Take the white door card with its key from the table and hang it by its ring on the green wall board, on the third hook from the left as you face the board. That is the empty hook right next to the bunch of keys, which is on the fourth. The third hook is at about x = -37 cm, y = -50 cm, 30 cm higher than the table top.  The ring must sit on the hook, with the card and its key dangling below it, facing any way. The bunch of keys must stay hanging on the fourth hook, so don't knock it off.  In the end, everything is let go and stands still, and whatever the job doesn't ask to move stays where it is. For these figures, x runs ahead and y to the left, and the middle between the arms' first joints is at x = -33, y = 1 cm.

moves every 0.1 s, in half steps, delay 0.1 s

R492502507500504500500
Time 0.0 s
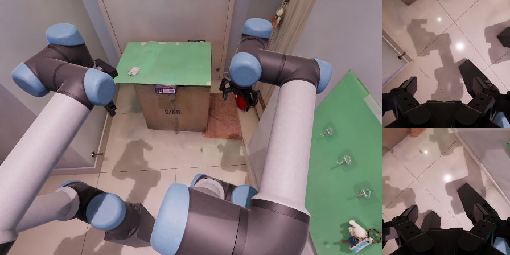C555 R538642371497600497580500440085 L414640364498600500579502439084

R487504513502508500500
R468510531504520502500
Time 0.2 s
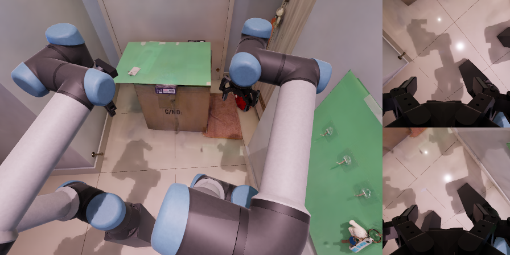C555 R538642372497600497579500439085 L414640364498600500579502439084

R455514542504528504500
R429522564505544508500
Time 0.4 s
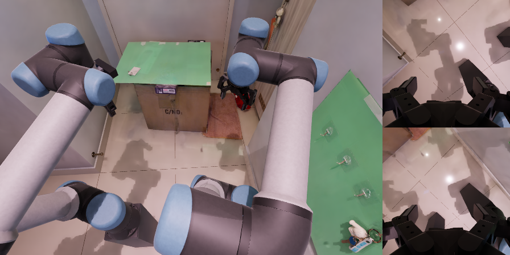C555 R535642375497600499575502434085 L414640364498600500579502439084

R416526577505552508500
R399530592507562510500
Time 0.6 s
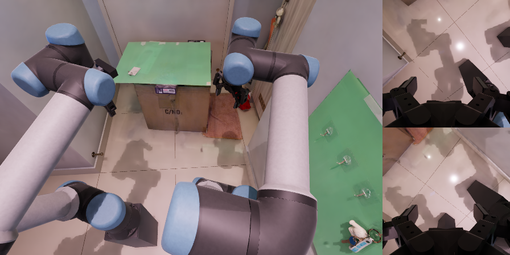C555 R529644380494600501566504425085 L414640364498600500579502439084

R395534598507564511500
R390536603507568513500
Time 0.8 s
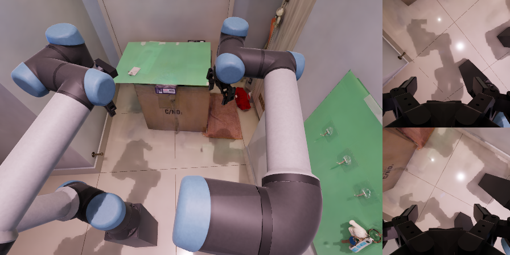C555 R520647389492600505550508414085 L414640364498600500579502439084

R390536603505568516500
R388536601503568516500
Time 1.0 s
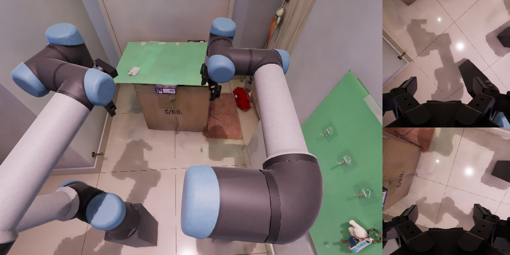C555 R513649396490599508535511407085 L414640364498600500579502439084

R389536601503568518500
R389538601504568520500
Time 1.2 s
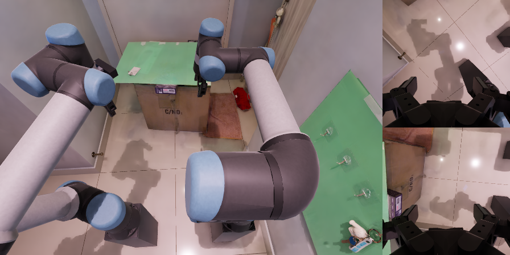C555 R500653407487598513508514401085 L414640364498600500579502439084

R389540601502568522500
R389542601500566522500
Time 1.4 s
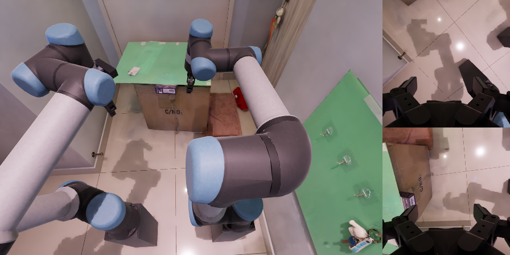C555 R490656417484597518486516402085 L414640364498600500579502439084

R389542601498566522500
R391542601498564524500
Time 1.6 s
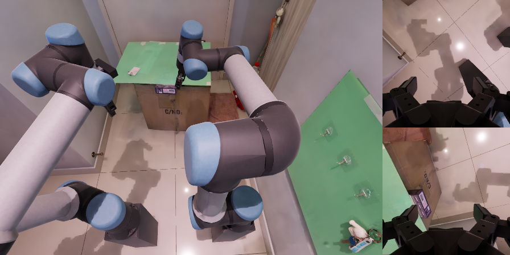C555 R481659426481596522465514407085 L414640364498600500579502439084

R391544601498564526500
R391546599498564528500
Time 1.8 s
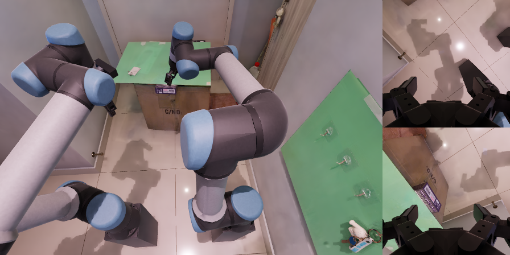C555 R471662435479594525446510416085 L414640364498600500579502439084

R391548599496564528500
R393550599494564531500
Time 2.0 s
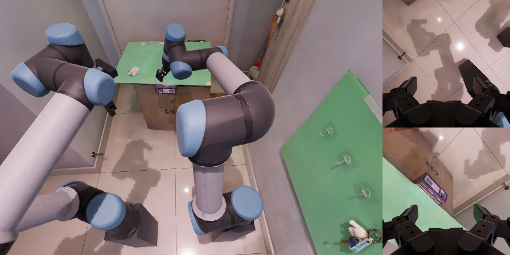C555 R461666444476592530430505429085 L414640364498600500579502439084

R393552599495562533500
R393554597493562533500
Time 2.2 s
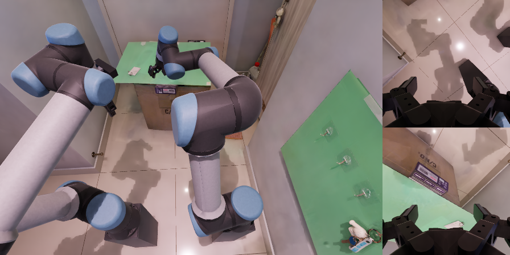C555 R454669451474591533420499440085 L414640364498600500579502439084

R393556597493560535500
R395558596491560535500
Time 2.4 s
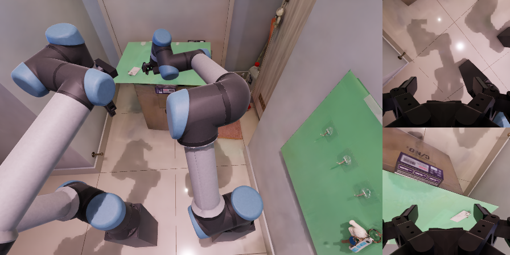C555 R442674462471588538409486461085 L414640364498600500579502439084

R397562596491558537500
R399564592489556537500
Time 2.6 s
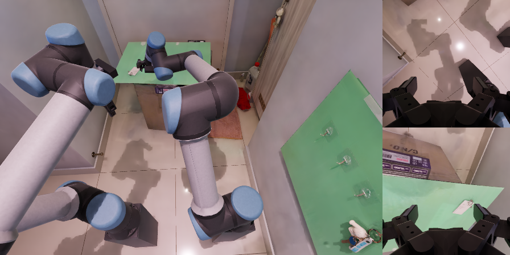C555 R435678469469586540406478475085 L414640364498600500579502439084

R403568588489554537500
R416564575491548533500
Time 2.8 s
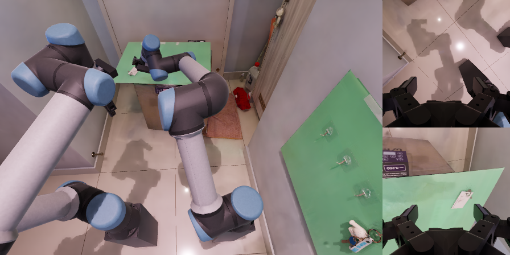C555 R424684479466583545407463496085 L414640364498600500579502439084

R427562566490542529500
R444552551492532523500
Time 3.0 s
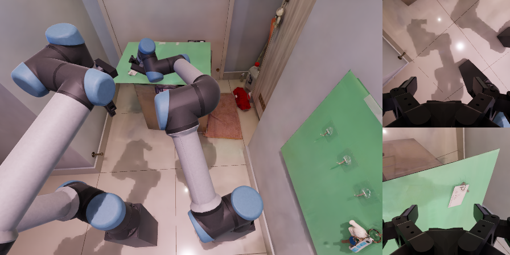C555 R416689486464580548412454511085 L414640364498600500579502439084

R453548542494526521500
R470536526495516512500
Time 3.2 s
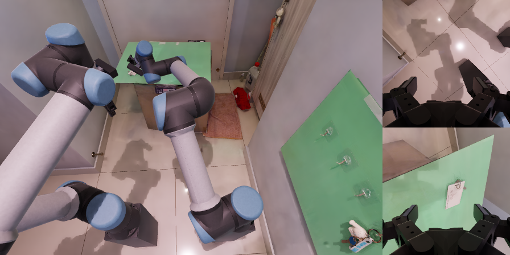C555 R411692491463579550417448521085 L414640364498600500579502439084

R479528518497510508500
R490516507
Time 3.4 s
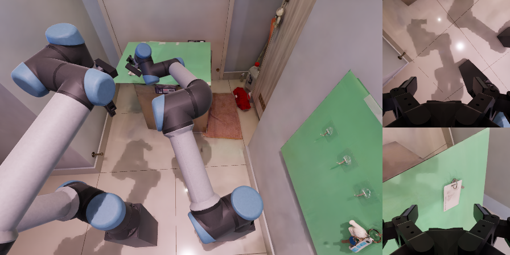C555 R409695493462577551420445525085 L414640364498600500579502439084

R496512500
R500510498
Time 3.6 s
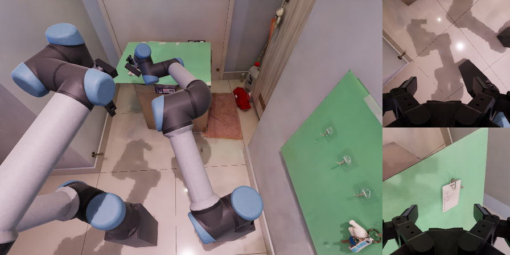C555 R408695494462577551422444527085 L414640364498600500579502439084

R500510496
R500510496
R500510496
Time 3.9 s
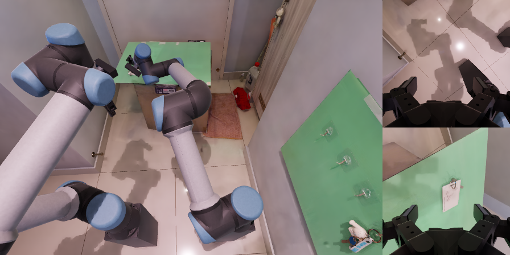C555 R408695494462577551422444527085 L414640364498600500579502439084

R500506498
R500504498
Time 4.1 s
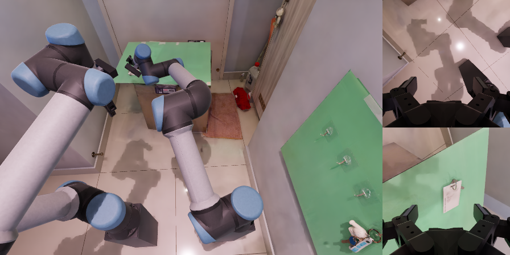C555 R408696494462577551422444527085 L414640364498600500579502439084

R500504500
R500504500
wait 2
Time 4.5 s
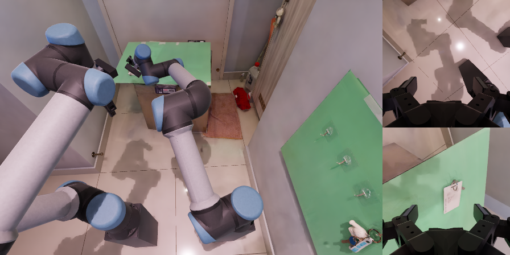C555 R408697494462578551421444527085 L414640364498600500579502439084

hold
R490502501500504498478
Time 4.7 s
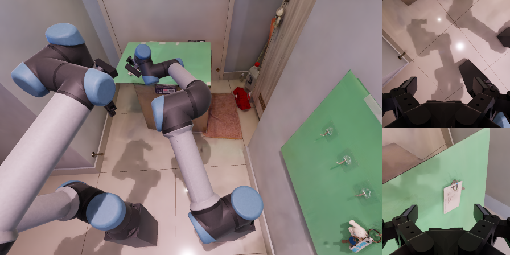C555 R408697494462578551421444527085 L414640364498600500579502439084

R482504501500510494478
R466508507499516488460
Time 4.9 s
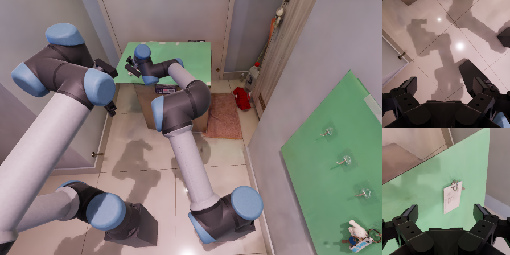C555 R408697494462578551421444527084 L414640364498600500579502439084

R459514511499520484471
R459520517501518486460
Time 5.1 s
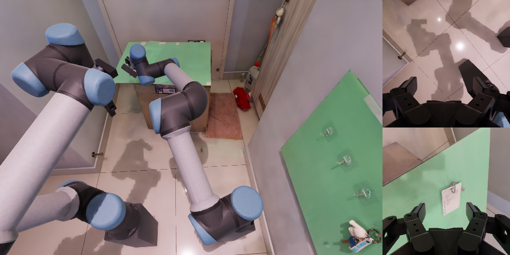C555 R405697494467579552421447531063 L414640364498600500579502439084

R465524519501514490468
R477524518502508494478
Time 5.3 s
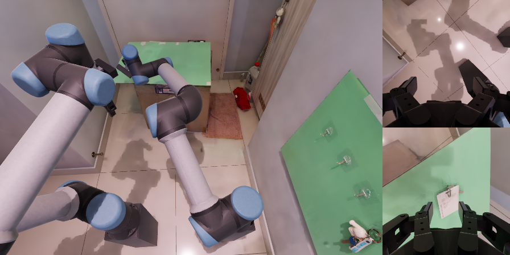C555 R401700496476581554421452537034 L414640364498600500579502439084

R481522518500506496492
R489518513
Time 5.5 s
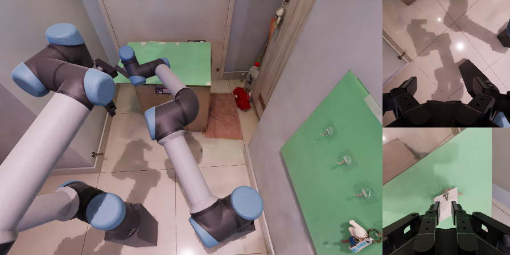C555 R399702498479581555421453539019 L414640364498600500579502439084

R491514513
R497510508
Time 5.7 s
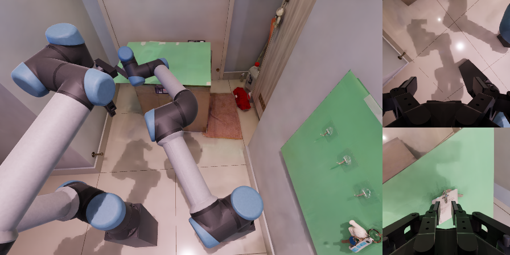C555 R398703499480581555421454539019 L414640364498600500579502439084

R498506506
R500502504
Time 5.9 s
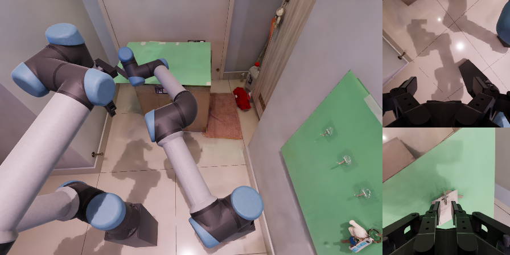C555 R397705499480581555421454539019 L414640364498600500579502439084

hold
hold
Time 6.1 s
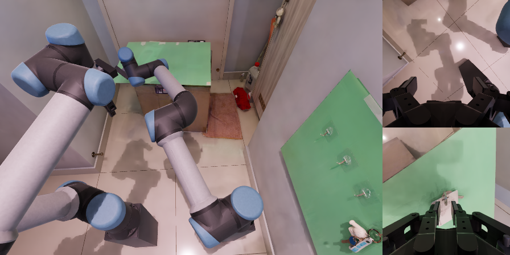C555 R397705500480581555421454539019 L414640364498600500579502439084

hold
hold
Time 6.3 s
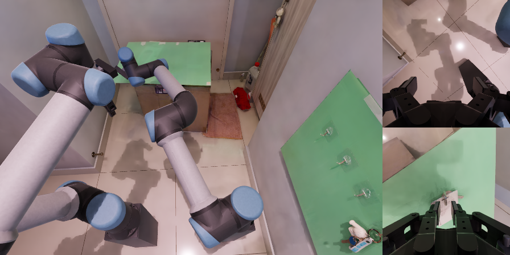C555 R397705500480581555421454539019 L414640364498600500579502439084

R500500502502500500481
R500500500502500500481
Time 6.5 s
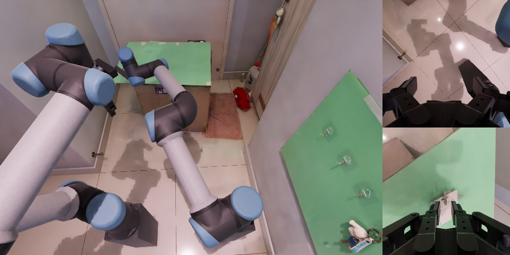C555 R397705500480581555421453539019 L414640364498600500579502439084

R500500500500500500482
hold
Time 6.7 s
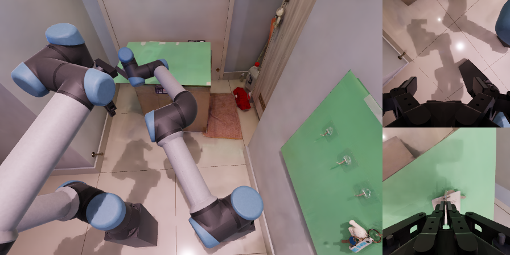C555 R397705500480581555421453539004 L414640364498600500579502439084

hold
hold
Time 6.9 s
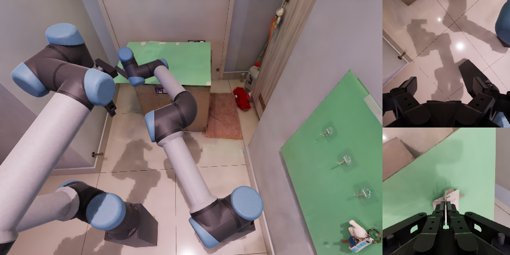C555 R397705500480581555421454539003 L414640364498600500579502439084

hold
hold
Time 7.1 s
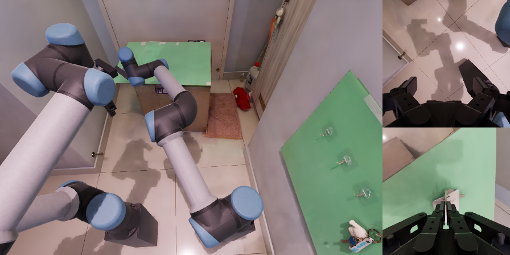C555 R397705500480581555421454539003 L414640364498600500579502439084

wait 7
R500492500
R500484500
R502464500
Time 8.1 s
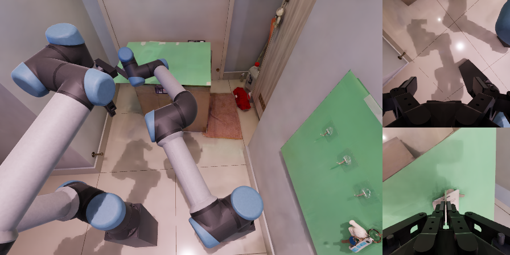C555 R397705500480581555421454539003 L414640364498600500579502439084

R502446500
R506420496
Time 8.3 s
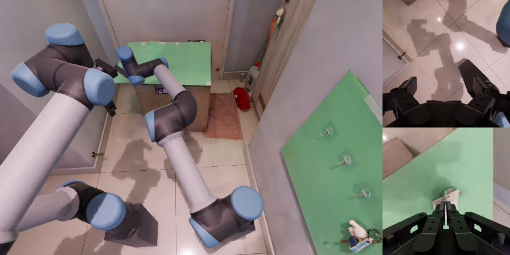C555 R397702500480581555421454540003 L414640364498600500579502439084

R508406493
R513396487
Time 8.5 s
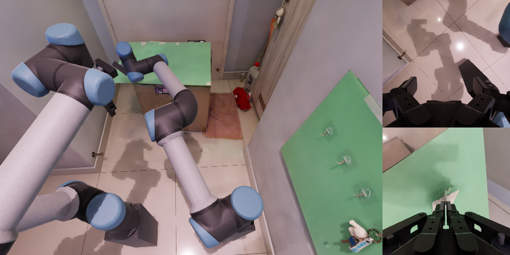C555 R397697499480581555421454540003 L414640364498600500579502439084

R517398485
R517422487
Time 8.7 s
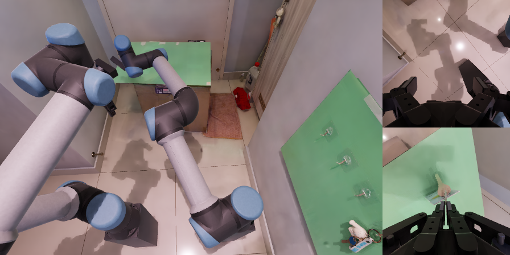C555 R398688498480581555421454540003 L414640364498600500579502439084

R513446491
R506478496
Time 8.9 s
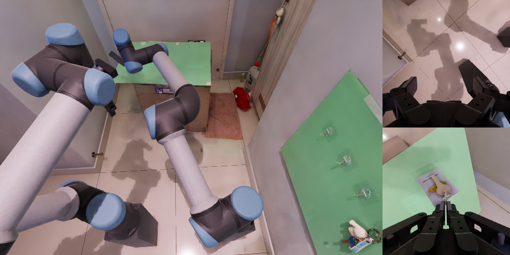C555 R400680497480581555421453539003 L414640364498600500579502439084

R504490498
hold
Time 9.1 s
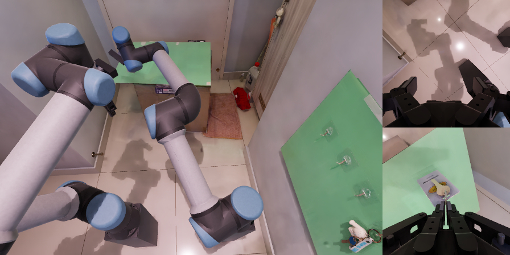C555 R401677496480581555421453539003 L414640364498600500579502439084

hold
hold
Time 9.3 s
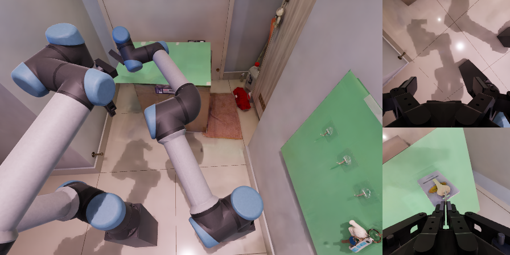C555 R401677496480581555421453539003 L414640364498600500579502439084

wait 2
R508498493500498498497
R515496487498498496497
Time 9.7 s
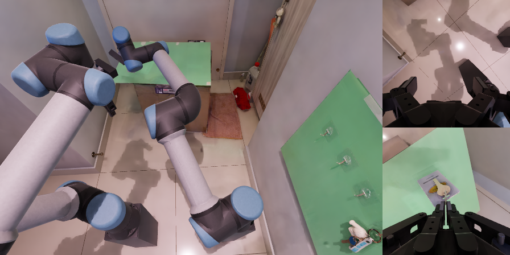C555 R401677496480581555421454539003 L414640364498600500579502439084

R536488469495496490497
R551482458493494489497
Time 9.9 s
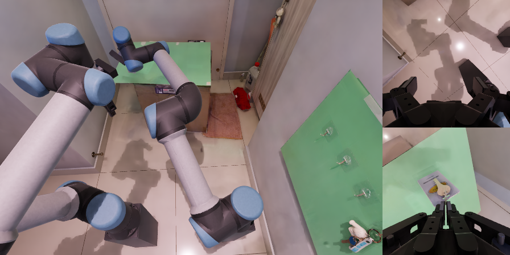C555 R402677495480582554420455539003 L414640364498600500579502439084

R579474434489488483497
R594468420484486479497
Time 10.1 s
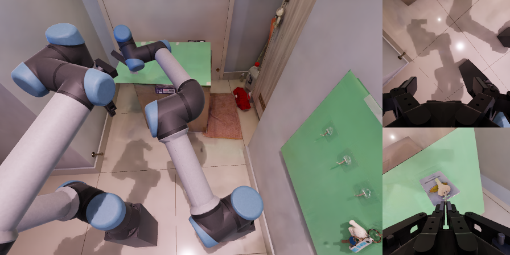C555 R407676490483584551417460538003 L414640364498600500579502439084

R613464403482484475497
R618464397480482475497
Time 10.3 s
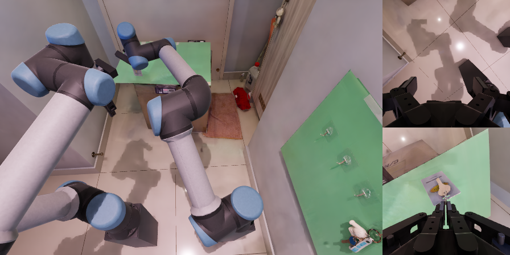C555 R416673483486588546413467536003 L414640364498600500579502439084

R624466392478480476497
R624464392478480476497
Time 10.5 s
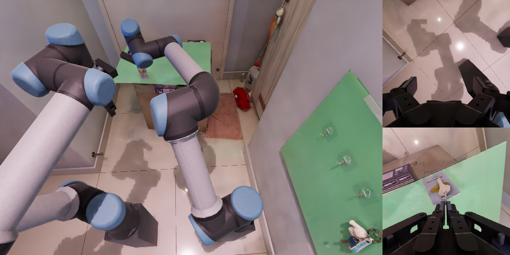C555 R424671476490590542410474534003 L414640364498600500579502439084

R626466392478480476497
R626468392476480476497
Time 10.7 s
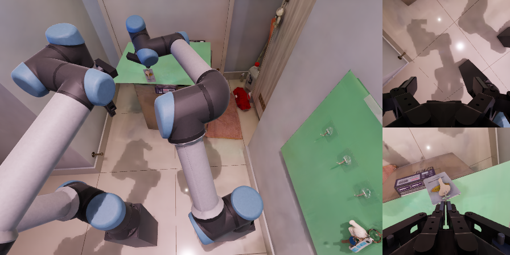C555 R438667463496594533405486528003 L414640364498600500579502439084

R626470392474480476497
R626472392474480478497
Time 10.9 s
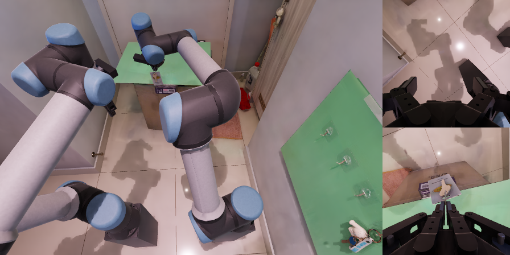C555 R449664454501597525403495523003 L414640364498600500579502439084

R628474390474480478497
R628474390474478480497
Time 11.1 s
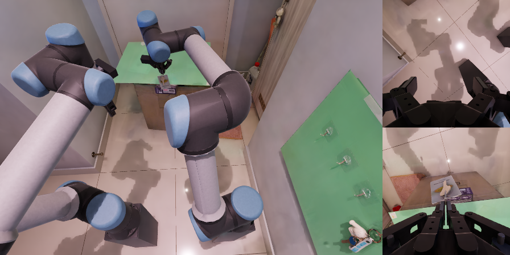C555 R458662446505598519402501518003 L414640364498600500579502439084

R626476390472478480497
R628476392473478482497
